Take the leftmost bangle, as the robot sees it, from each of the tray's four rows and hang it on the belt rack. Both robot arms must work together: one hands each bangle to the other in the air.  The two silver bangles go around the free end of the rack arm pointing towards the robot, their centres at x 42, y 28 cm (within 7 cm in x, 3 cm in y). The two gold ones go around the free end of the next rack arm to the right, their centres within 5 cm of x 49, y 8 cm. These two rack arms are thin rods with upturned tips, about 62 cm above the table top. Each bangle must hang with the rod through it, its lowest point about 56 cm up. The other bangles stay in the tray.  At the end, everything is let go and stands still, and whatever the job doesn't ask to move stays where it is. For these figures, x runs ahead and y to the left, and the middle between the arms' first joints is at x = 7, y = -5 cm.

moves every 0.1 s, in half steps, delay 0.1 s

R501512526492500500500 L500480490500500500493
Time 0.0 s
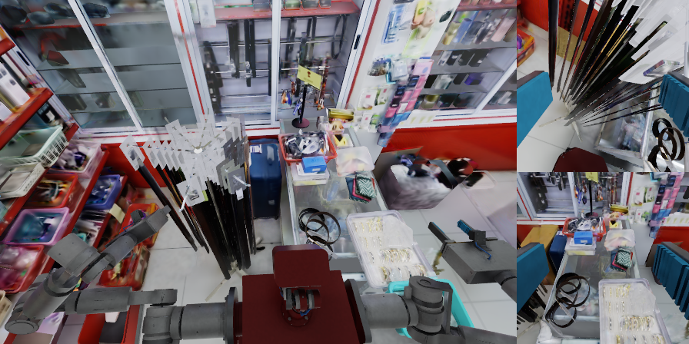C550 R632654330496538592600499505075e679671258 L412669349498563578586461534075e361653273

R502528554482500499500 L501458482502500500493
R502546580474500499490 L501460482492490494493
R502558600466500498490 L503466484483482485494
R502570600464500498490 L507470484479478483493
R504580598464502498493 L507472484479478483495
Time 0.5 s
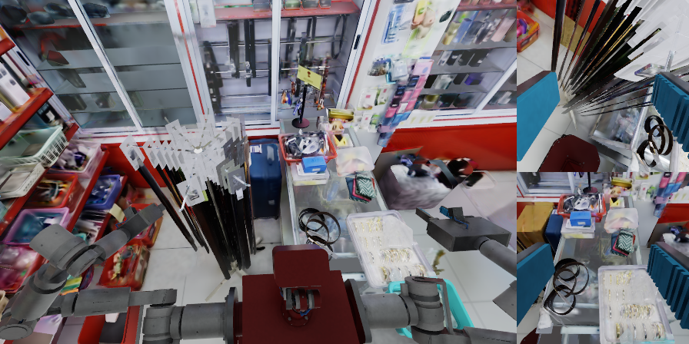C550 R633664349496557582600499505064e677661262 L413660345497570572579457545063e366643270

R502588592462500498491e474412539 L511474484479478483494
R502594586462500498492e469412557 L515478485477476483495
R502602580464500496491 L517478485477478483494
R499606572464500496493 L519480485477478483495
R499610564462500498491 L523484485477476483493
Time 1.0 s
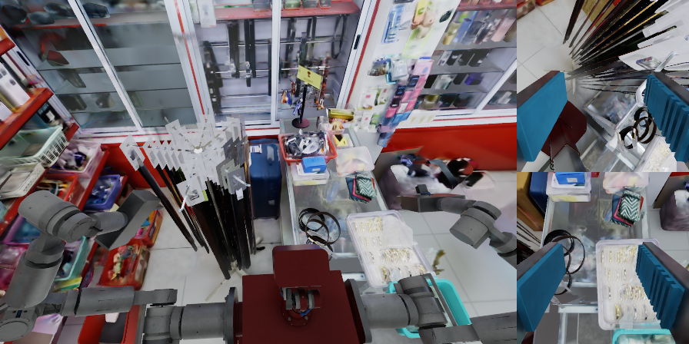C550 R633687373498580560600499505049e670641277 L416653340498585553559458569053e378628269

R499614558462500498492 L525488485477476483494
R500618550462500498490 L527490487477478483494
R498624546462500500492 L529494487477478483495
R498626540462500500491 L531496487477476481494
R498628534462500498493 L531496489477478481495
